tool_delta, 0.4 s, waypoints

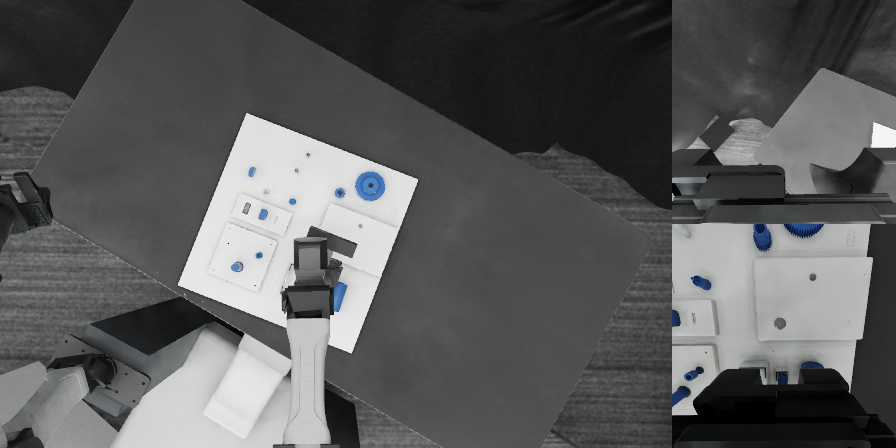R -46 1159 -87, 6 99 15, 93 0 -37, 11. L -528 973 91, -10 67 73, 99 3 11, 74. Camera 1194, 0 100 5, 100 0 0

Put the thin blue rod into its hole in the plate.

R504498503501501499489 L500500500500500500500
